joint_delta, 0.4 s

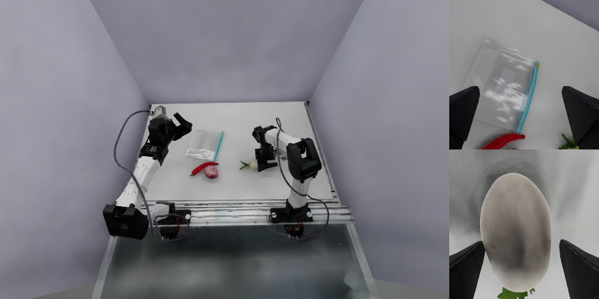R joints 21 110 74 -67 4 111, 275 -173 32, -18 -14 -97, -98 -1 18, 78. L joints -9 67 58 -14 2 -34, 374 226 264, 91 -17 -39, 7 -85 53, 89. Camera -152 13 951, 50 1 -87, -1 -100 -2

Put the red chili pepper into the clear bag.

R505496573423499499501
